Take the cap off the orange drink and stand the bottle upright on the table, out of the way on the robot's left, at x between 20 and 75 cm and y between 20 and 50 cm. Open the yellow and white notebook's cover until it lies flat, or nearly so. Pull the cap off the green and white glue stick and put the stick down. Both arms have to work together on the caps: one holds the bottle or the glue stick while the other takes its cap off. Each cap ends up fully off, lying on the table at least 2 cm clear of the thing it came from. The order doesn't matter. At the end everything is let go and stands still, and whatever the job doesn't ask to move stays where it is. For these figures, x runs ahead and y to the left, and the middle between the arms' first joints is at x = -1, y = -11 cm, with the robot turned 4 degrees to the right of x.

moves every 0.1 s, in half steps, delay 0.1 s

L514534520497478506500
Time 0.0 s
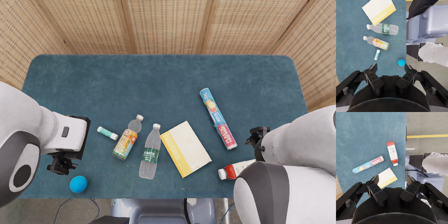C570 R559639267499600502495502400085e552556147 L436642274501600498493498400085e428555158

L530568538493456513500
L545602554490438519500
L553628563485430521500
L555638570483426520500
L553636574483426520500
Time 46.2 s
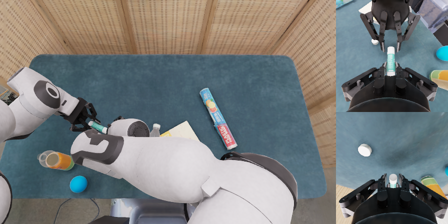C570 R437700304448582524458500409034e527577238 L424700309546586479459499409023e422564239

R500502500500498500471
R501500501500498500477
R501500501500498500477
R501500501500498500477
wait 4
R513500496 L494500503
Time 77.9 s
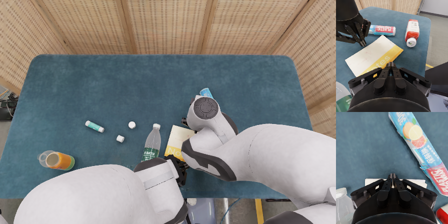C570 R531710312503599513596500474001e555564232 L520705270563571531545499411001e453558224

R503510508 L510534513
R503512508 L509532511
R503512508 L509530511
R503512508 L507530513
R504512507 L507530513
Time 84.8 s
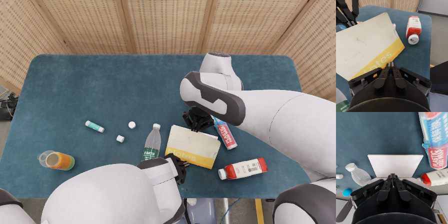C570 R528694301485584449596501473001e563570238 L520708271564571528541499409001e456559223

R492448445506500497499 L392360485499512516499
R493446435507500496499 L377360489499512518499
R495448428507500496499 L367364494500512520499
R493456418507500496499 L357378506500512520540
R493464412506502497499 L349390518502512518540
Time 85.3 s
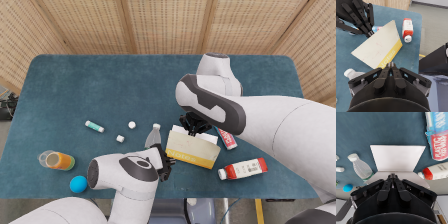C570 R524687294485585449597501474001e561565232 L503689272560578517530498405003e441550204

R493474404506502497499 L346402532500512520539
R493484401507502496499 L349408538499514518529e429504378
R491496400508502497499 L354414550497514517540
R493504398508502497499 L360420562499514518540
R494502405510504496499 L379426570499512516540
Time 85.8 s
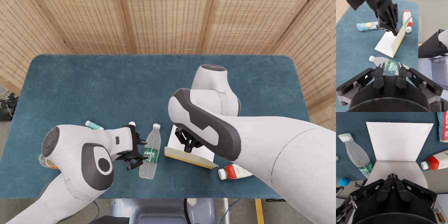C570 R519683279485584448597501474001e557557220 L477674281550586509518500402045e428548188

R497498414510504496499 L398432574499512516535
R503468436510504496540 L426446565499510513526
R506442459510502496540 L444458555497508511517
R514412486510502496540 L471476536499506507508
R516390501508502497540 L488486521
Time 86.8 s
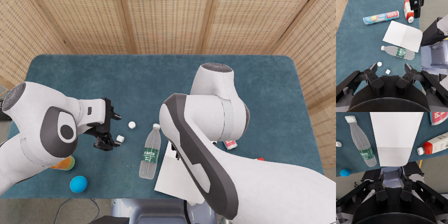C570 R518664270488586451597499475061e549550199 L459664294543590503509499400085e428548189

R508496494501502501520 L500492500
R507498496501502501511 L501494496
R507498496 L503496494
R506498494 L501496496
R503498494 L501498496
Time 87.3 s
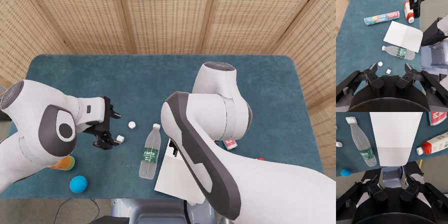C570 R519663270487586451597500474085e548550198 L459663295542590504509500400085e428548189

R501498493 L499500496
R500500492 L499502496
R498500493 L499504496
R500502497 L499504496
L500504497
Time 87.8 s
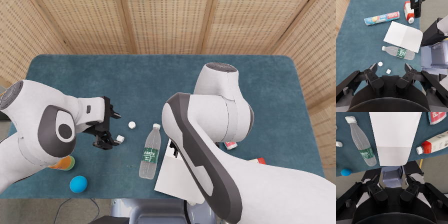C570 R519663269487586451597500474085e548550197 L459663294542590504509500400085e428548188

hold
R501502504
R500502503
R499502504
R497502503
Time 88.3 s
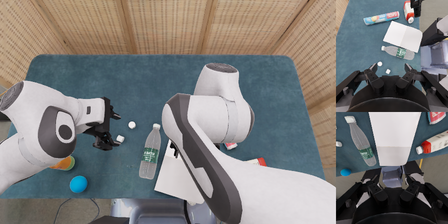C570 R519663269487586451596500474085e548549196 L459663294542590504509500400085e428548188

R497502503
R497502503
R497502503
R497502503
R499502501
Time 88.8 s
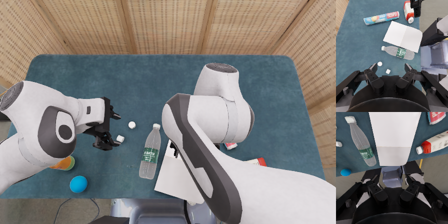C570 R519663269487587452596500474085e548549196 L459663294542590504509500400085e428548188

hold
hold
hold
hold
hold
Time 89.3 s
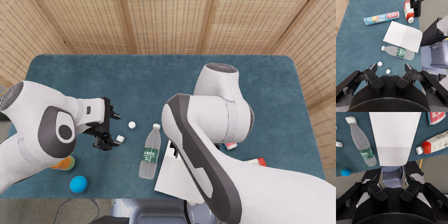C570 R519663269487587452596500474085e548549196 L459663294542590504509500400085e428548188

done
